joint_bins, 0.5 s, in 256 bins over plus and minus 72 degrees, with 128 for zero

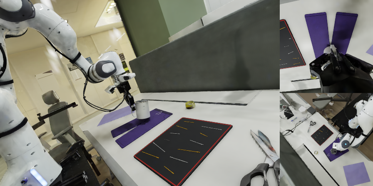R joints 3 17 6 -135 -3 153 23, 505 82 114, 1 -1 -100, 21 98 0, 15. Camera 167 -677 353, 48 86 -20, 77 -52 -37

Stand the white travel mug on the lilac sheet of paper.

128 128 128 128 128 128 128 0
